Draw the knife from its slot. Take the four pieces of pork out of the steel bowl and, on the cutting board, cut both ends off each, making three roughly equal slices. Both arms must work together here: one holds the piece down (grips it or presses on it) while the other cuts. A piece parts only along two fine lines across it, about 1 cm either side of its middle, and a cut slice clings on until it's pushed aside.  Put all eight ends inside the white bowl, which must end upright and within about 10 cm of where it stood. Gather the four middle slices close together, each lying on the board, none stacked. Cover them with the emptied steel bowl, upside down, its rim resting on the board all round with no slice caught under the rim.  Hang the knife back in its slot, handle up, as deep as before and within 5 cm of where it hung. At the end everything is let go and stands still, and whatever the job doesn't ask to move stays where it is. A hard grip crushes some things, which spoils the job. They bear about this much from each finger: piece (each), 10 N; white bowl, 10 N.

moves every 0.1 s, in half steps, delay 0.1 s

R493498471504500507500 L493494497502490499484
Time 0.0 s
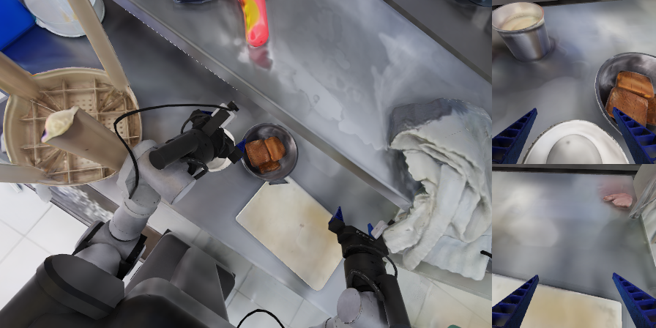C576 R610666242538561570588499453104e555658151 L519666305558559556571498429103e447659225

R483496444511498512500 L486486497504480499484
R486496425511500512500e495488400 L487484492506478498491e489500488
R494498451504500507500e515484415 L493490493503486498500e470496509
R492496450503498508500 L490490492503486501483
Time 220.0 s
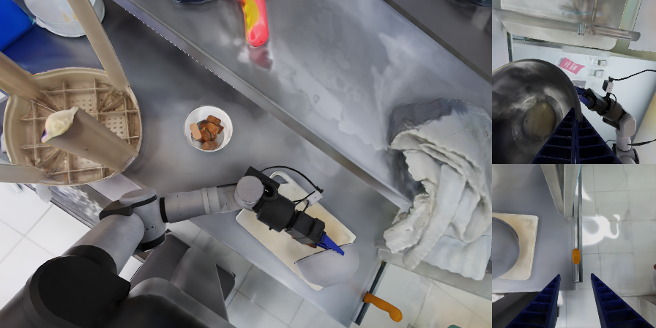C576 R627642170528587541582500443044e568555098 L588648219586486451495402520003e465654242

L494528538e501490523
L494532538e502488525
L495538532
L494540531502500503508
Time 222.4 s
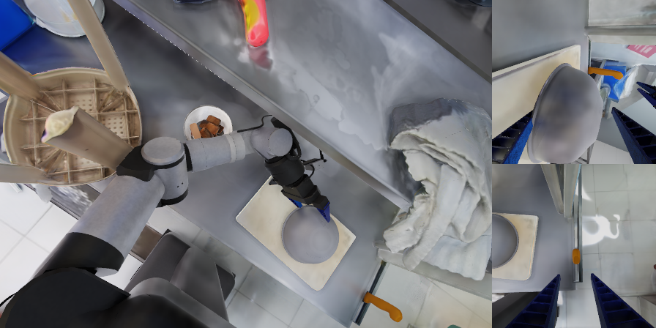C576 R627642170528587541582500443044e568555098 L583674242566540436531408474101e480629266

L505468535
L516438528499500498500
L524422532496500493500
L524424539490500490500
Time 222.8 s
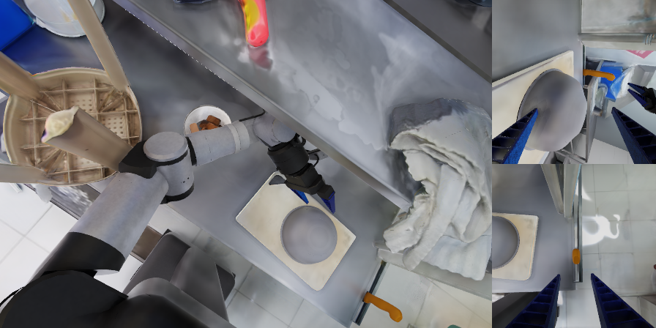C576 R627642170528587541582500443044e568555098 L585665248566538435530408475101e483624268

L517458525493500493500
L507488510
hold
hold
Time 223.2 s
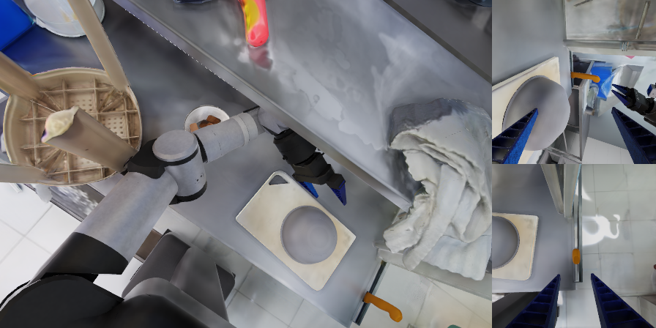C576 R627642170528587541582500443044e568555098 L587658251567533434526406479101e488620267

L501502504
L501502504
hold
hold
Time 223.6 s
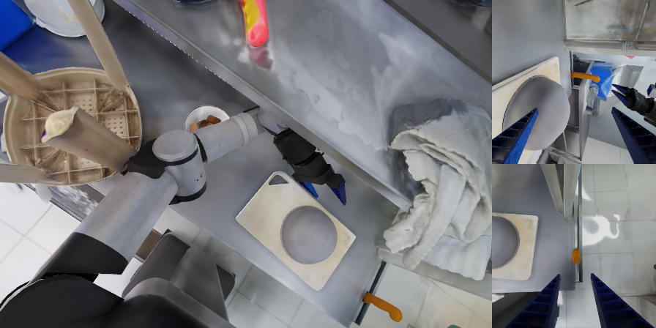C576 R627642170528587541582500443044e568555098 L587658252567533434526406479101e488620267

hold
hold
hold
hold
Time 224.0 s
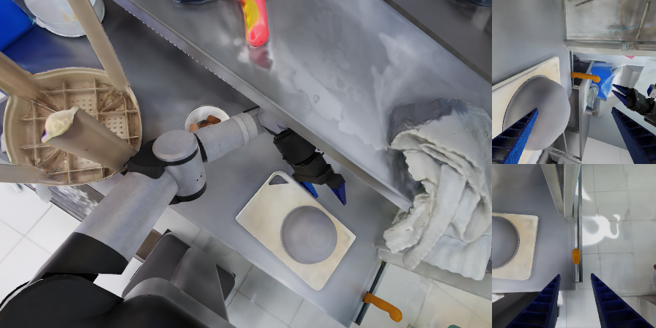C576 R627642170528587541582500443044e568555098 L587658252567533434526406479101e488620267

hold
hold
hold
hold
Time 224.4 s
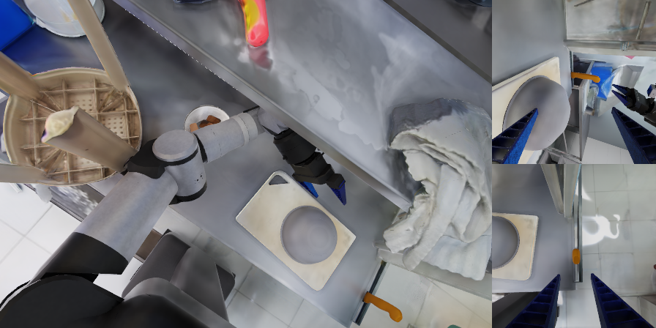C576 R627642170528587541582500443044e568555098 L587658252567533434526406479101e488620267

hold
hold
hold
hold
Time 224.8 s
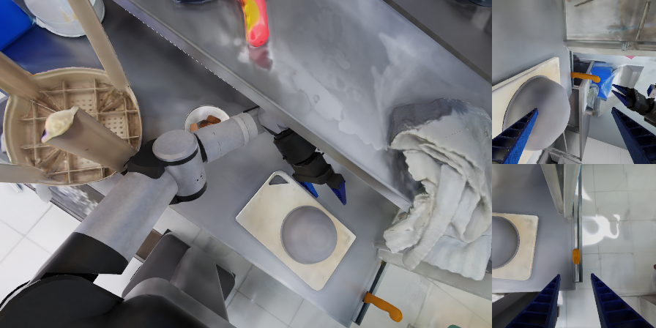C576 R627642170528587541582500443044e568555098 L587658252567533434526406479101e488620267

done
